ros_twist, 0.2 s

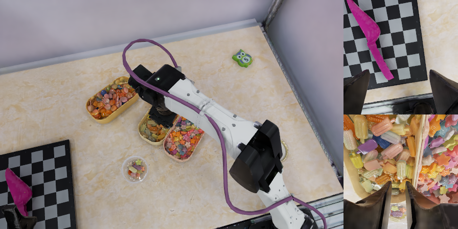R 391 -43 71, 14 -15 -98, -71 -71 1, 19. L 200 349 197, 62 -11 -78, -16 -99 1, 85. Camera 152 0 740, 36 -10 -93, -24 -97 1

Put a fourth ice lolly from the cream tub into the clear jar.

right_twist: {linear: {x: -0.005, y: -0.002, z: -0.024}, angular: {x: -0.01, y: 0.01, z: 0.00}}
right_gripper: {position: 0.019}
left_twist: {linear: {x: 0.000, y: 0.000, z: 0.000}, angular: {x: 0.00, y: 0.00, z: 0.00}}
left_gripper: {position: 0.086}
